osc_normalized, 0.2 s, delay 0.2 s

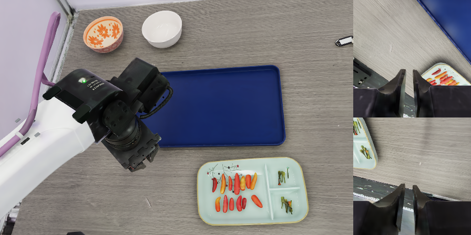R 164 -211 104, 17 28 -95, -1 -96 -29, 13. L 202 206 134, 19 23 -95, 73 -68 -2, 13. Camera 0 0 704, 44 22 -87, 10 -97 -20

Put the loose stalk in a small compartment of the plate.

[0.000, 0.000, 0.000, 0.000, 0.000, 0.000, 0.70, 0.010, 0.063, 0.003, -0.002, -0.001, -0.008, 0.71]
